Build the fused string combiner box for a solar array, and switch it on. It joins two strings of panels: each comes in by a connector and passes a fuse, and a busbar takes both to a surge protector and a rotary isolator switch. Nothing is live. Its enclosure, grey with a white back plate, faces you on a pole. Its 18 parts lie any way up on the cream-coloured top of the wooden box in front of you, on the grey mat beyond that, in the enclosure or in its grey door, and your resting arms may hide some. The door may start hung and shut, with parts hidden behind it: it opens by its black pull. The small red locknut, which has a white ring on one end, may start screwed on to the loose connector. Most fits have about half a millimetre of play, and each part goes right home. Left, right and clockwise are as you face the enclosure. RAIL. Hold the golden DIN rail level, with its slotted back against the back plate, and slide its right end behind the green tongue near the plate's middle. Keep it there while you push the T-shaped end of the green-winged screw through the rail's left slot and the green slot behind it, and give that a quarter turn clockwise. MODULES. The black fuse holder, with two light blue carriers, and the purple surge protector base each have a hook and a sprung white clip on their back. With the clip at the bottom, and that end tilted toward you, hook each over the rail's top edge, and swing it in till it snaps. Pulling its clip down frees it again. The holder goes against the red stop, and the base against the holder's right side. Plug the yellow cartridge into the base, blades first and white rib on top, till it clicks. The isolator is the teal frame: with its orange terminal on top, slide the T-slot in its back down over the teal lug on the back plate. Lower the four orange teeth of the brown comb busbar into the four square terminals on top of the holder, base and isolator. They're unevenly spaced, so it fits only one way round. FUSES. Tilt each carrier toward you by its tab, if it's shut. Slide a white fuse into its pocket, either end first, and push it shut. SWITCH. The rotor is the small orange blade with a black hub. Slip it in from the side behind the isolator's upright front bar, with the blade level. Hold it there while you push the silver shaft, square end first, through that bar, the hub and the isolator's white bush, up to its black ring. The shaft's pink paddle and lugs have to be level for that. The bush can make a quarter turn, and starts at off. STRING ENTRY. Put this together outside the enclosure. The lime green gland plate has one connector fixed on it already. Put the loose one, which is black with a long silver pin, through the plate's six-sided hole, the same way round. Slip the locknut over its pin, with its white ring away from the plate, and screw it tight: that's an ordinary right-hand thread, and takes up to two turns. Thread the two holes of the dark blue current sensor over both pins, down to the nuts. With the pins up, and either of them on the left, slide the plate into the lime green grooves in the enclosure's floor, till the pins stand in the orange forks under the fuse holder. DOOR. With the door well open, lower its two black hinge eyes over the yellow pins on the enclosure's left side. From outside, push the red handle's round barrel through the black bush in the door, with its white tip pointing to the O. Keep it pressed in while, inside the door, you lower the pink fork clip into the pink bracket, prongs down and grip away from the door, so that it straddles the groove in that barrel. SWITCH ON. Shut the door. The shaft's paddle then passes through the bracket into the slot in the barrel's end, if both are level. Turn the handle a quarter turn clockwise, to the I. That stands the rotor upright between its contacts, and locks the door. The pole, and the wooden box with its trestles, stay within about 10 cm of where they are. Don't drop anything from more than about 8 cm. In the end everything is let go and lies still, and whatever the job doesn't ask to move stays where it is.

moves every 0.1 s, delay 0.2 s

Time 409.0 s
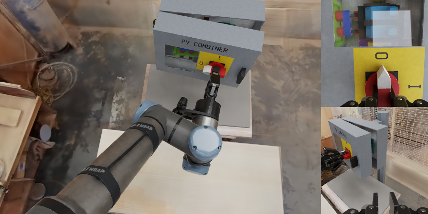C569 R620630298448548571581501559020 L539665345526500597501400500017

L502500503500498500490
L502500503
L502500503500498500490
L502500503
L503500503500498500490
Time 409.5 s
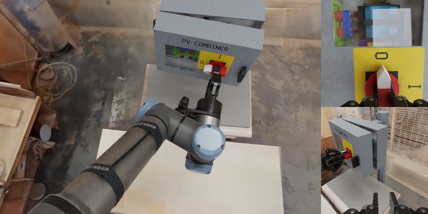C569 R620630298448548571581501559020 L539665346524500597501400500017

L502500503
L502500503500498500490
L502500503
L502500503
L502500503501498500490
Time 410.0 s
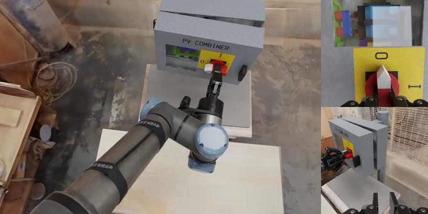C569 R620630298448548571581501559020 L540665347522501598501400500017

L502500503
L502500503
L502500503500498500490
L502500503
L502500503
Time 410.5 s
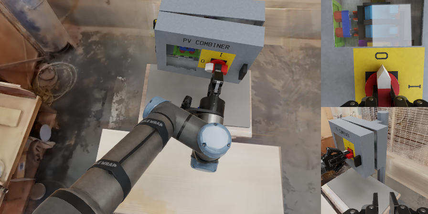C569 R620630298448548571581501559020 L540665348520500598501400500017

L502500503500498500490
L502500502
L502500502
L502500502
L502500502
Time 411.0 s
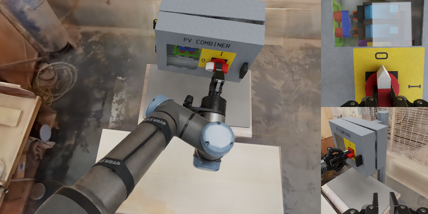C569 R620630298448548571581501559020 L541665349519500598501400500017

L502500502500499500490
L502500502
L502500502
L501500502500499500490
L501500502
